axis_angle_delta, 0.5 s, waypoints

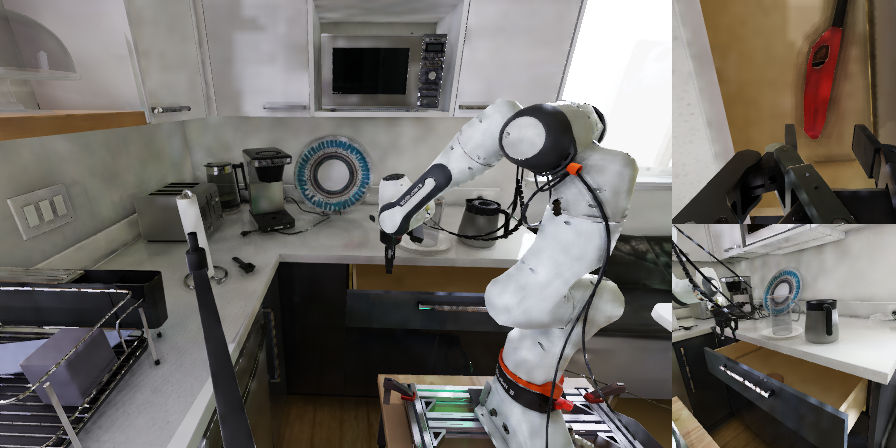R 430 253 6, 14 -6 -99, -97 18 -15, 47. Camera -516 425 559, 92 2 -38, 3 -100 0

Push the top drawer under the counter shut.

position: -6.2 2.5 0.4; rotation: -0.54 -0.03 0.84 26.2; gripper: 2.7
